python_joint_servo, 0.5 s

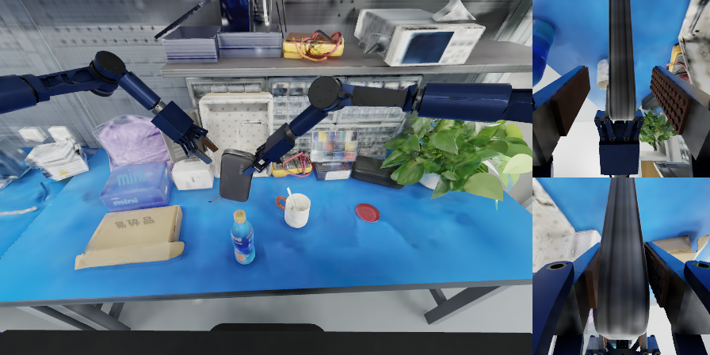R joints 8 69 -65 -52 -44 -36, 549 59 193, 8 67 -74, -99 12 0, 29. L joints 0 46 -53 34 -75 83, 564 176 234, -8 -64 -77, 99 -13 0, 52. Torso joints 28. Base. Camera 19 0 644, 73 1 -68, 1 -100 0
right.servo_j([0.140, 1.208, -1.134, -0.902, -0.763, -0.629])
right.gripper.move(0.029)
left.servo_j([0.005, 0.805, -0.925, 0.596, -1.309, 1.449])
left.gripper.move(0.052)
torso.move(0.028)
base.move(0.000, 0.000, 0.000)

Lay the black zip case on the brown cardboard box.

right.gripper.move(0.019)
left.servo_j([0.027, 0.831, -0.912, 0.596, -1.290, 1.464])
left.gripper.move(0.054)
